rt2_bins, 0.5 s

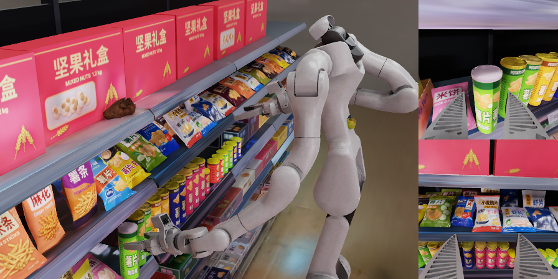R 363 -261 164, 94 -1 -34, 0 -100 3, 119. L 557 317 -172, 87 -31 -37, -34 -94 0, 86. Camera -270 1664 785, 35 -87 -34, -93 -38 0

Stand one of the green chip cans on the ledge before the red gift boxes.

0 128 128 128 128 128 128 3 147 121 127 128 128 128 72
